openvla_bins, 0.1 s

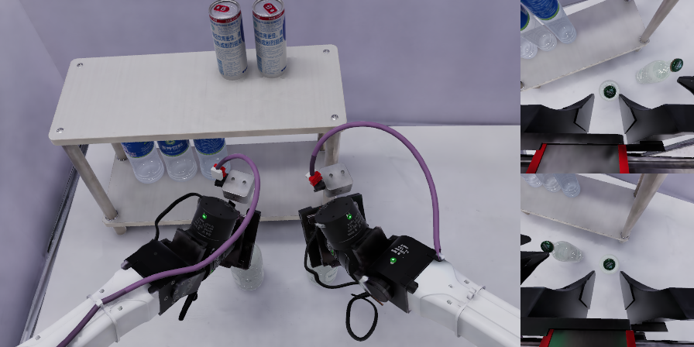R 116 108 891, -20 -25 95, 95 -27 13, 47. L -45 114 912, 29 -24 93, 94 25 -23, 47. Camera 994, -7 -58 -81

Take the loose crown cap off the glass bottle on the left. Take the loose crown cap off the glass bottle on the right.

128 128 131 127 129 128 125 128 129 131 127 128 129 124
